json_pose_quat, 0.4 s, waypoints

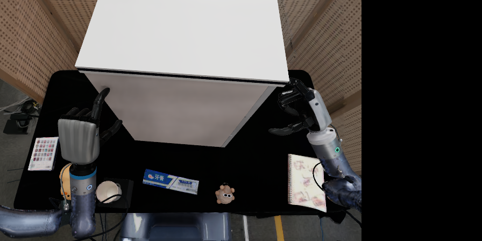R 406 -246 486, -27 93 25, 83 9 55, 95, tips -12 80 135, -17 159 142, -21 85 84, -35 80 71, -51 87 61. L 425 131 453, 83 -45 -33, 39 5 92, 90, tips -18 83 133, -12 158 137, 6 84 83, 22 84 71, 39 90 64. Camera 218 -34 886, 38 -1 -93, 0 -100 1
{"right": {"position": [0.406, -0.246, 0.486], "rotation": [0.463, -0.206, -0.576, -0.641], "gripper": 0.095, "thumb": [-0.012, 0.080, 0.135], "index": [-0.017, 0.159, 0.142], "middle": [-0.021, 0.085, 0.084], "ring": [-0.035, 0.080, 0.071], "little": [-0.051, 0.087, 0.061]}, "left": {"position": [0.425, 0.131, 0.453], "rotation": [0.526, 0.647, 0.498, 0.237], "gripper": 0.090, "thumb": [-0.018, 0.083, 0.133], "index": [-0.012, 0.158, 0.137], "middle": [0.006, 0.084, 0.083], "ring": [0.022, 0.084, 0.071], "little": [0.039, 0.090, 0.064]}}

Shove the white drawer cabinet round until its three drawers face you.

{"right": {"position": [0.409, -0.248, 0.483], "rotation": [0.462, -0.209, -0.576, -0.641], "thumb": [-0.012, 0.082, 0.133], "index": [-0.017, 0.160, 0.142]}, "left": {"rotation": [0.524, 0.649, 0.497, 0.238], "gripper": 0.095, "thumb": [-0.017, 0.084, 0.132], "index": [-0.012, 0.157, 0.137]}}
